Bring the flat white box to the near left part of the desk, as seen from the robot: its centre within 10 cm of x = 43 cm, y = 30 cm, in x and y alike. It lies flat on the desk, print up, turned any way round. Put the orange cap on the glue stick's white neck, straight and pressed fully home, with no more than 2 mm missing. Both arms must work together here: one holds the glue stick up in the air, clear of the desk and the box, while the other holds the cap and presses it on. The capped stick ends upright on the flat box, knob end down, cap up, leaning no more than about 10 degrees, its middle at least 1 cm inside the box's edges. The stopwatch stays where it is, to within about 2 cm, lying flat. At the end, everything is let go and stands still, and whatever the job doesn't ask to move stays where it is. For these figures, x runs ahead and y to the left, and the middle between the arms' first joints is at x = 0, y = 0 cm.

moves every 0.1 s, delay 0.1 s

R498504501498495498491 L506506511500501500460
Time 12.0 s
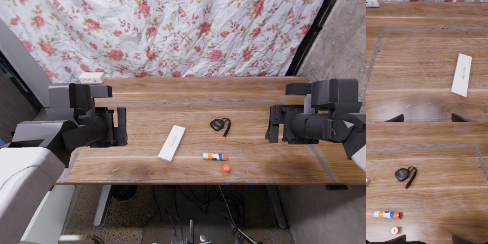C546 R570606339498569572600502500073 L445604337501567574600498501074

R497508503495490496491 L512511523499502500460
R495514505492481493500 L523523539499503500465
R492523506488474492500 L531533550498503500486
R489534503484469491500 L537542553498502501507
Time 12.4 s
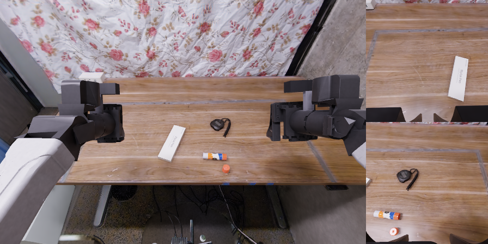C546 R569605342494569572599497512065 L451609345505568573600497496026

R489540499481466491500 L538542553499501501500
R488539497482464492500 L540541551501501501500
R488537497483462493500 L541541549503500501500
R487536496485461495500 L543544543503500501500
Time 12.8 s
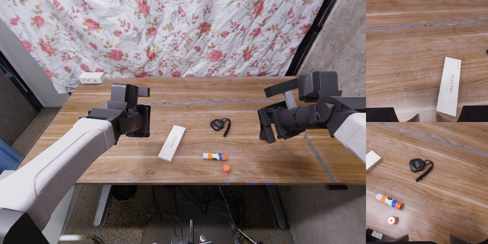C546 R566612345479578560590492542065 L466623359509570570599497490025

R486537496486461496500 L545547539503500501500
R485537496487460499500 L539544533
R484537496488460501500 L533540529502499501500
R483536496490460503500 L519530525503498501500
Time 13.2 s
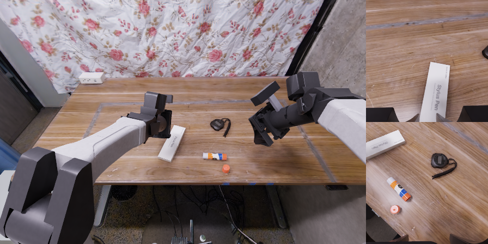C546 R562619348464582543569493572065 L480638368512571570599497486025

R482536496492460505500 L510523524503497501500
R480535496494461508500 L503518521502497501500
R479534497495461510500 L501518519501497501500
R478532497497464512500 L500519515
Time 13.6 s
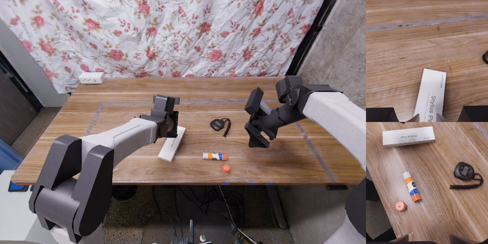C546 R557627351448581526539496592065 L484641374512568572599497486025

R477531497498467514500 L499522511499498502500
R478528494498474512500 L498522507498498502500
R480525493497480511500 L497521505498498502500
R483522491496487508500 L497519503498498502500
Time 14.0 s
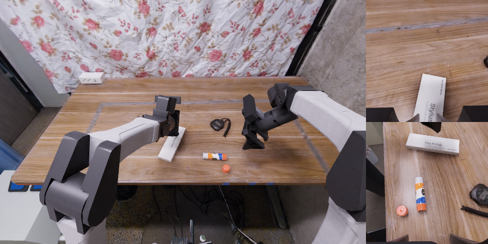C546 R552633354435575512513495599065 L484643376512568573599497486025

R485519491496492506500 L497518502498498502500
R488518491495495504500 L497517502498498502500
R489520490494497503500 L496517501497498502500
R490521490494497502500 L496518500497498502500
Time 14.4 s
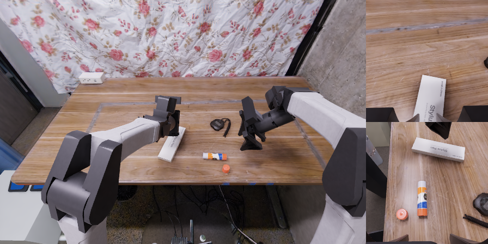C546 R550634354432573510509494599065 L485643377512567573599497486025

R491522491494497502500 L496518500497498502500
R493522490493498502500 L496518500497498502500
R494521489493498502500 L496518499497498503500
R494522489492498502500 L496518499497498503500
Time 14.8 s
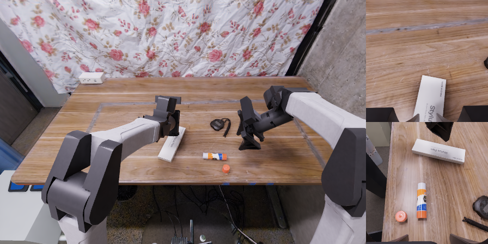C546 R549634355432572511508493599065 L485644377512567574599497486025

R495522489492498502500 L496516498497498502500
R495522489492498502500 L496512499498499502500
R495522489492498502500 L497511499498499502500
R495522489492498501500 L497510499498499502500
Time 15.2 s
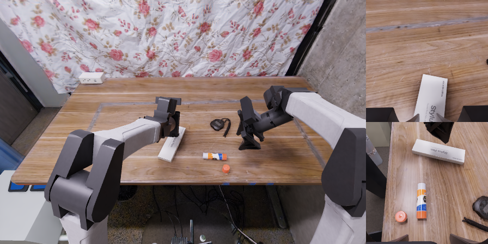C546 R549634355432572510508493599065 L484645377512567573599497487025

R495522489492498501500 L497511498498499502500
R495520489493498501500 L497511498498499502500
R496516489494499501500 L497511498498499502500
R497515490494499501500 L497511498498499502500
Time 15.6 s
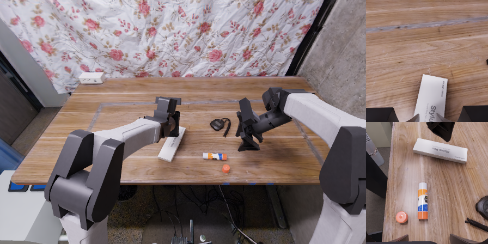C546 R549636354432572509507495600065 L484645377512567573599497487025

R497514491495499501500 L497511498498499502500
R497513492495499501500 L497511498498499502500
R497513492495499501500 L497509498
R497513492495499501500 L498506498
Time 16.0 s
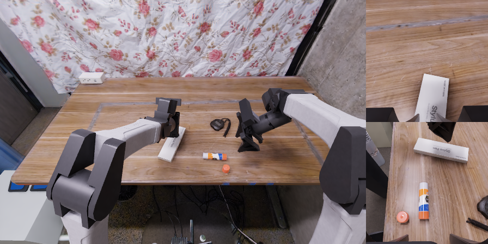C546 R549636354432572508507496600065 L484647377510568573599498488025

R497513492495499501500 L499503498
R497513492495499501500 L499503498
R497512493496499501500 L499503498
R498509494497499501500 L499503498
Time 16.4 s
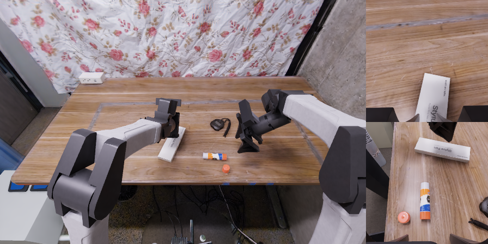C546 R548638352431572506507499600065 L484647377510568573599498488025

R498504497 L499503498
L499503498
L499503498
L499503498
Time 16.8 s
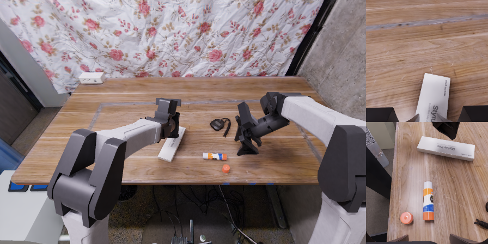C546 R548639351430572505507500600065 L484647377510568573599498488025

L500503498
L500503498
L500503498
L499503498
L499503498
R493504502 L500507496
R485508503 L501511495
R473513503 L501516493
R465517504 L501518493
R466521505 L502518494499500500500
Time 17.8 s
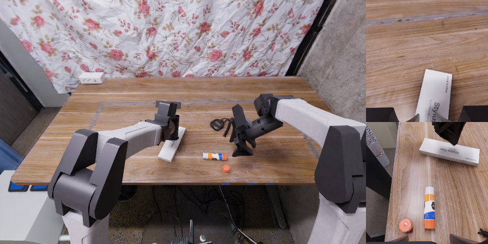C546 R540643351430571503503499600065 L483651375509569572599499488025

R470524507499503500500 L503517494498500500500
R480525508499504499500 L502519491496500500500
R488524509500505499500 L500522486494500501500
R494519508500505499500 L498523483492501501500
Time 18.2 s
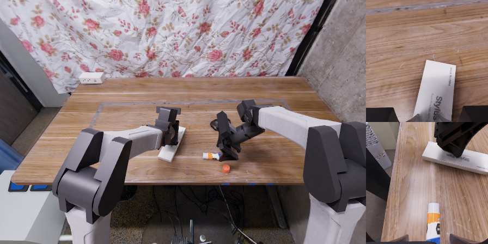C546 R531650351429571501501500600065 L482656374508571570599500489025

R498515507500505498500 L496525480490501502500
R499511508500505498500 L494525478490501502500
R500509506500504498500 L491525477489501502500
R501508504500504498500 L481525475489501502500
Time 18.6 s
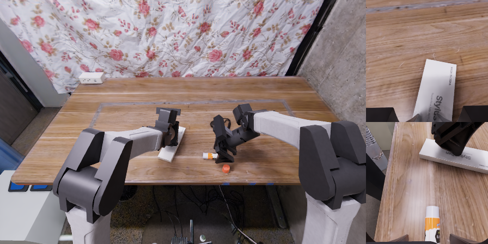C546 R529654352429570503502499600065 L482657374508571570599500489025

R502507503499504498500 L473525472489501502500
R503507502499503497500 L457525468488501502500
R503506503499503497500 L440524464487501503500
R503506502499503497500 L427524460485500504500
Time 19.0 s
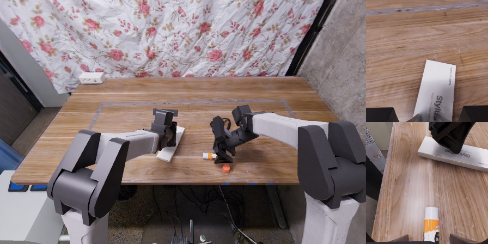C546 R528655352429570503503498600065 L477657373511568573599497488025

R503506502498503497500 L424524457485500504500
R503506501498503497500 L429524456485502503500
R503506501498503497500 L435524455485504503500
R503505502498504497500 L442523456485504502500
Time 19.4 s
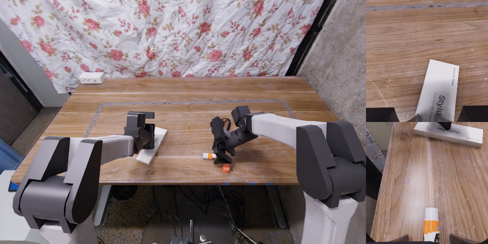C546 R528656352429570503502498600065 L454657369508568573600497492025

R504505502498504497500 L447522456486504501500
R504505502498504497500 L460518459487504501500
R504506501498503497500 L471513463487504501500
R504505501498503497500 L484498471489504501500
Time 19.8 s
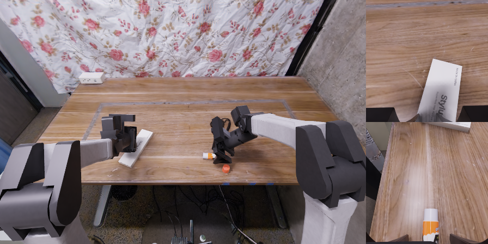C546 R528656353429570503503498600065 L439657366508568573600498492025

R505505501498503497500 L492483478492504501500
R505504501498503497500 L496467485495503500500
R504504501499503497500 L498451496500503500500
R504504501499503497500 L499446504504503500500
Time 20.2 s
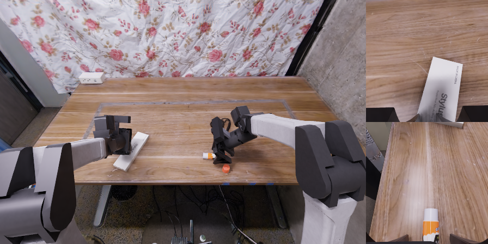C546 R528656353429570503503498600065 L437655362507574567600498491025

R505504501499503497500 L500445508507503500500
R505503501498503497500 L501458505506503500500
R505502501498503497500 L501471500503503500500
R505502501498503497500 L501479498502503500500
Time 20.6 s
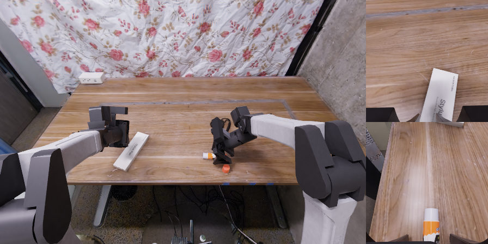C546 R528657352429570503503498600065 L436646364507570571600500491025

R505502501499503497500 L501479499502503500500
R505502501499503497500 L501478501503503500500
R505502501498503497500 L501478501504503500500
R505502502499503497500 L501477502504502499500
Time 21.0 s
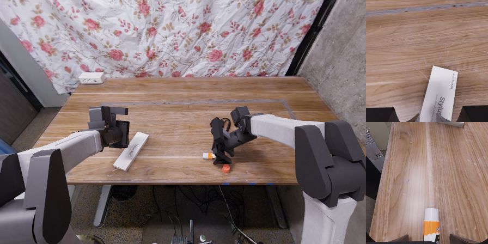C546 R528657352429570503503498600065 L436646364507572570600500490025

R505502502499503497500 L501477502504502499500
R505502502499503497500 L501477502504502499500
R504502502499503497500 L501477502504502499500
R505502502499503497500 L501477502504502499500
R504502502499503497500 L501478503504502499500
R504501502499503498500 L502482504504502500500
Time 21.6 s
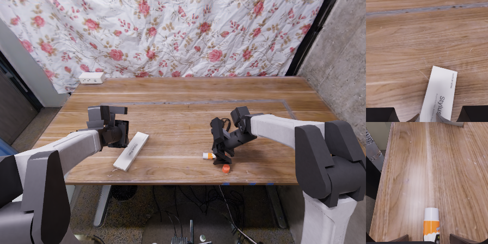C546 R528657352429570503503499600065 L436643364507570571600499490025

R504501502499503498500 L502491502
R503501501499503498500 L502499499
R503501501499502498500 L502502498
R504501501499502498500 L503502498
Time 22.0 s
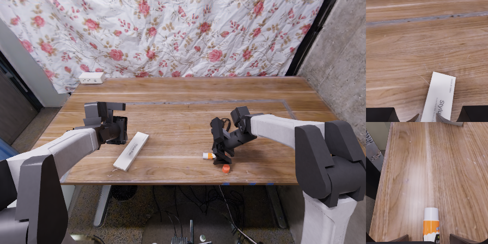C546 R528657352429570503503499600065 L436640365507569572600500490025

R504501501499502498500 L503502498
R504501501499502498500 L502502498
R504501501499502498500 L503502498
R504501501499502498500 L502502498
R503501501499502498500 L502502498
R503501501 L503502498
R502501501 L503502498
L503502498
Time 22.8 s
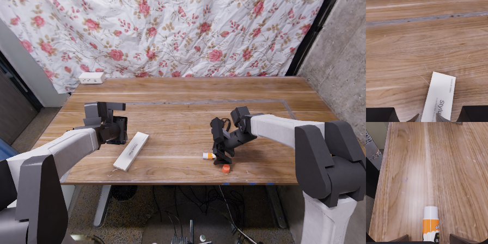C546 R528657353430571504504499600065 L436640365507569572599500490025

L503502498
R501500501499501499460 L502502498499502499540
R501500501500501500460 L502502498499502500540
R501500501500501500460 L502502499499501500536
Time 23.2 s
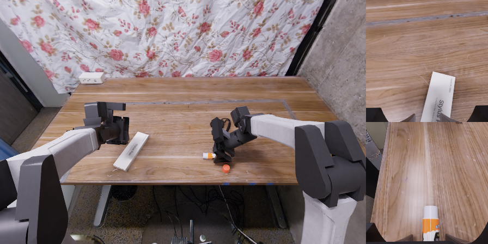C546 R529658353430572504505499600029 L436640364508569572599500489060

R501499501500501500471 L501501499499501500514
R500499501500500500477
R500499501500500500477
R500499501500500500477
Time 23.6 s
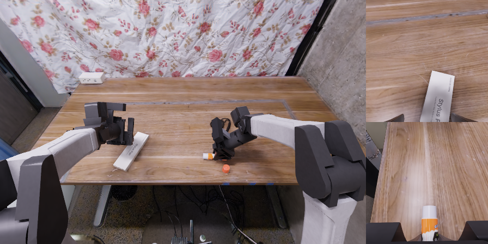C546 R529658353431572504505499600024 L436641364508569572599500489073

hold
hold
hold
hold
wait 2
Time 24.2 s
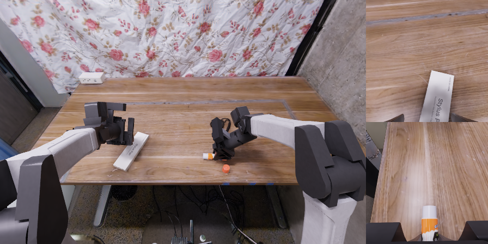C546 R529658352431572504505499600024 L436640364509569572599500488073

hold
R500491501 L514501503499502500500
R500483501 L527500505497505499500
R502471501500501501490 L547500507495509499500
R504462500499503501490 L563503507492511500500
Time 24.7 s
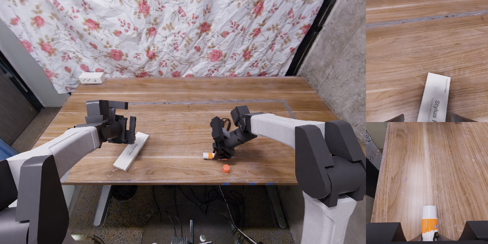C546 R529656353431572504505500600024 L442637366512568572599500483073

R512459501497508504490 L571511501489512500500
R519456502495513507490 L572519494486511501500
R530456504494520512490 L568522486484509502500
R535454506493524516490 L564521484484508504500
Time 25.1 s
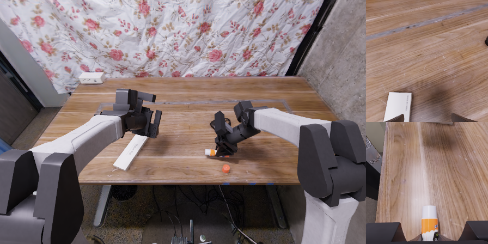C546 R534651354430571506516507598024 L469634368527571564593497463073

R535454506493526519490 L562518480485507505500
R534457503492525520490 L561517477486507507500
R532459500492525522490 L560518471486507508500
R532461499492524523490 L559519468487508508500
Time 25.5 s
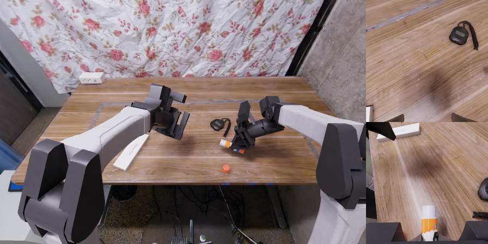C546 R548644357425562521542521588024 L493633363535577553586496449073

R533459497493524524490 L556520464487508509500
R534456498495524524490 L553520462488507510500
R535453495496523525490 L551519459489507511500
R536452494497522525490 L549519456490507512500
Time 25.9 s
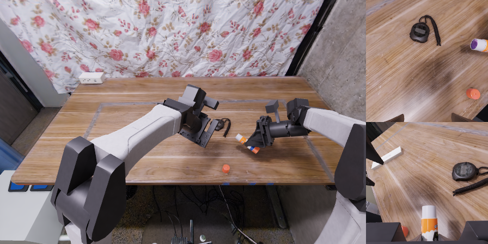C546 R562638357422551537559542569024 L515632352539582542577496437073

R537451492497521526490 L543519455491507512500
R538451489497520526490 L538520457492506512500
R536451485498519526490 L525524467493503511500
R534451482499517526490 L516527478494500510500
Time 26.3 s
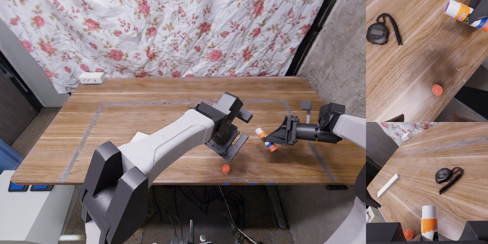C546 R578629355424537554563561547024 L533632338540586532567496426073

R525455483501513521490 L505530490496497509500
R517459485503508517490 L498530500497496508500
R505467489505503511490 L496527504498495507500
R497474492505500507490 L497525504499495506500
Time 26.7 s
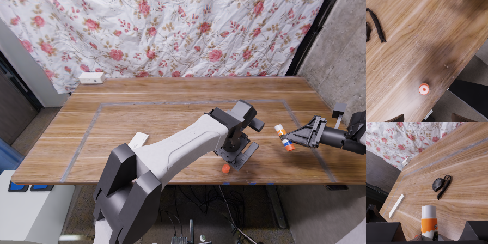C546 R588623352428526564558574535024 L535636335537589528566496425073

R492478493506498504490 L498522505499496505500
R493480494506498502490 L498520505500496505500
R493481494507498501490 L498519505500496504500
R494482494507498501490 L498519504500496504500
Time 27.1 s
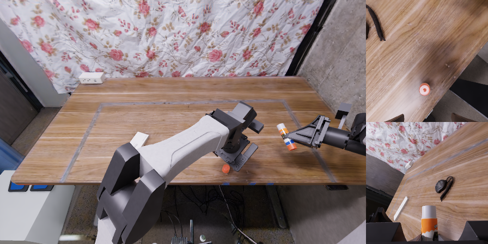C546 R588622352427525564556575534024 L535637335536589528567496425073

R494482494507498500490 L498518504500496504500
R494482494506499500490 L498518504500496504500
R494482494506499500490 L498518504500496504500
R494482494507499500490 L498518504500496504500
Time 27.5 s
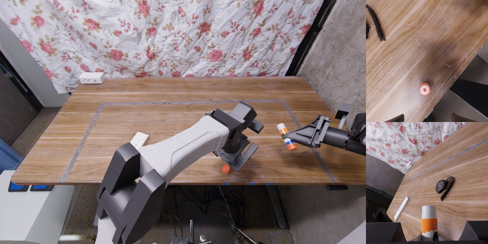C546 R587621352427524564556576534024 L535637335536589528567496425073

R494482494507498500490 L498518504500496504500
R494483495507498500490 L498516504500496503500
R495482495507498500490 L499511504500497502500
R495482495507498500490 L500505503
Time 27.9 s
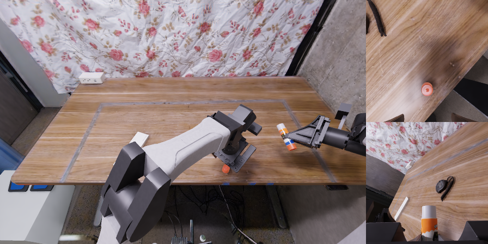C546 R587622352427524564556576534024 L534641335532591528569498428073

R495482495507498500490 L501502502
R494482495507498500490 L501501502
R494482495507498500490 L502501502
R495484495506499499490 L502501501
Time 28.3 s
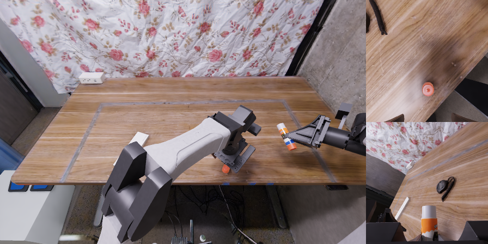C546 R587620352427523564555575536024 L534641336531591528569499428073

R496488496505499499490 L502501501
R496490496504499500490 L502501502
R496490496504499500490 L501501502
R496490496504499500490 L501501502
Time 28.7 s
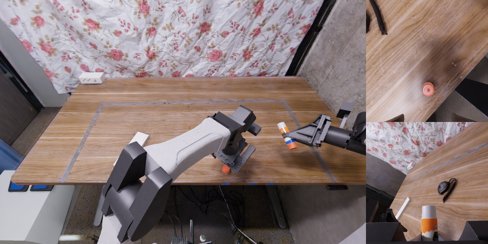C546 R587619351427523565556575536024 L534641336531591528570499428073

R496490496504499500490 L502501502
R496490496504499500490 L502501501
R496490496504499500490 L502501501
R497491497503499500490 L502501501
R498493498 L502501502
R499497499 L501501502
